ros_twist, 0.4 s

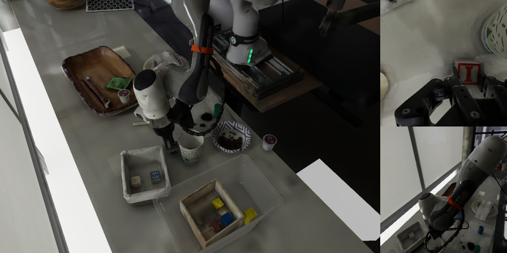R 537 295 18, -17 6 -98, 33 94 0, 30. Camera 805 874 871, -33 -56 -76, -86 51 0

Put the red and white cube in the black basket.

twist: {linear: {x: 0.037, y: 0.000, z: 0.194}, angular: {x: -0.03, y: -0.11, z: 0.01}}
gripper: {position: 0.000}
